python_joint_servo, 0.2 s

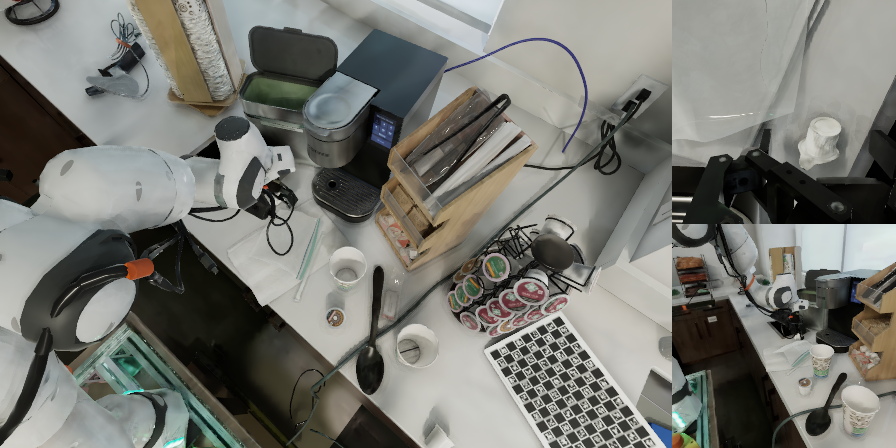R joints 6 21 10 -123 -15 153 18, 586 163 318, 17 0 -99, -13 99 -3, 82. Camera 298 -288 1166, 35 28 -89, 63 -77 0
arm.servo_j([0.102, 0.363, 0.167, -2.152, -0.254, 2.670, 0.322])
arm.gripper.move(0.082)

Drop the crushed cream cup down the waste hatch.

arm.servo_j([0.104, 0.360, 0.164, -2.159, -0.253, 2.682, 0.322])
arm.gripper.move(0.041)
